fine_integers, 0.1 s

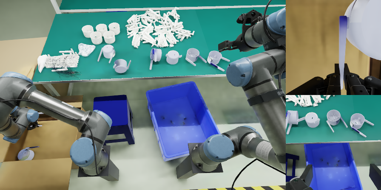R 378 -369 439, 52 0 -85, 0 -100 0, 88. L 326 856 -266, 0 -1 -100, 100 2 0, 7. Camera -192 38 1005, 52 -1 -86, -3 -100 -1
37763,-36870,43861,30237,-55,8514,8755,32623,85562,-26605,21992,22345,-83,738

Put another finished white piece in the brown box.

37765,-36874,43864,30235,-55,8515,8759,33591,86369,-31024,21837,22497,-78,3
